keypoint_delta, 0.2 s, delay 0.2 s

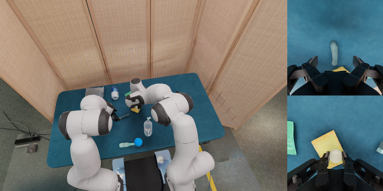R -82 1214 733, -1 100 -3, 63 -1 -78, 30. L -242 1196 639, 41 89 17, -40 2 92, 85. Camera 1262, -2 82 57, 100 2 0

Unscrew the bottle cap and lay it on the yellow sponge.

R496497512521499482483501528 L496498494490502499491505499
